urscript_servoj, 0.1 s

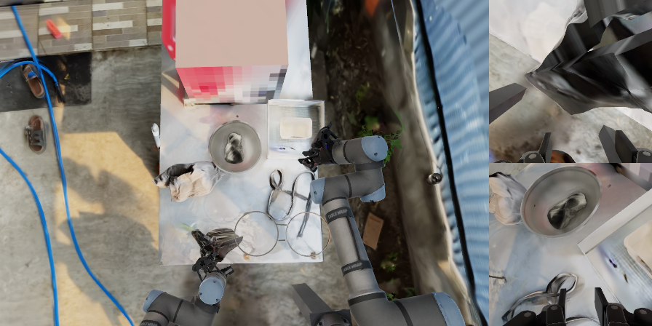R joints -86 -114 -89 -57 122 -40, 671 -299 211, 13 54 -83, 74 -61 -28, 32. L joints -116 -91 -137 -42 90 -54, 270 69 43, 0 0 -100, 46 -89 0, 66. Camera 465 -54 1468, 16 -2 -99, -11 -99 0
servoj([-1.5056, -1.9816, -1.5542, -0.9889, 2.1306, -0.7016]) # right
rq_move(161) # right
servoj([-2.0283, -1.5827, -2.3993, -0.7336, 1.5702, -0.9350]) # left
rq_move(63) # left

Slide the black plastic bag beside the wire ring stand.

servoj([-1.9771, -1.6740, -2.3471, -0.6938, 1.5711, -0.8839]) # left
